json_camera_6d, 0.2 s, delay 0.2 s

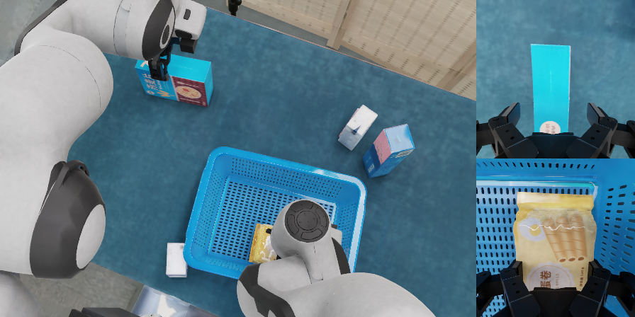R 103 201 1046, -1 32 95, -24 92 -31, 68. L -149 -217 1034, 0 30 95, -23 93 -29, 85. Camera 1090, 0 -30 -95
{"right": {"position": [0.103, 0.201, 1.046], "rotation": [0.971, 0.230, -0.065, -0.239, 0.920, -0.310], "gripper": 0.068}, "left": {"position": [-0.149, -0.217, 1.034], "rotation": [0.973, 0.221, -0.066, -0.230, 0.929, -0.291], "gripper": 0.085}}

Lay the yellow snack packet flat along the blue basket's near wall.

{"right": {"position": [0.099, 0.195, 1.052], "rotation": [0.969, 0.236, -0.072, -0.247, 0.921, -0.301], "gripper": 0.044}, "left": {"position": [-0.146, -0.203, 1.091], "rotation": [0.974, 0.216, -0.068, -0.227, 0.927, -0.299], "gripper": 0.085}}
